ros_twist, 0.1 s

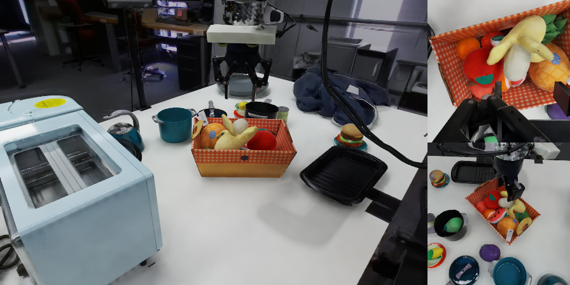R 630 -61 204, -1 0 -100, 88 48 -1, 64. Camera 242 447 454, 59 -62 -52, -73 -69 0

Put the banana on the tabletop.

twist: {linear: {x: -0.008, y: 0.006, z: -0.080}, angular: {x: 0.00, y: 0.00, z: 0.00}}
gripper: {position: 0.064}
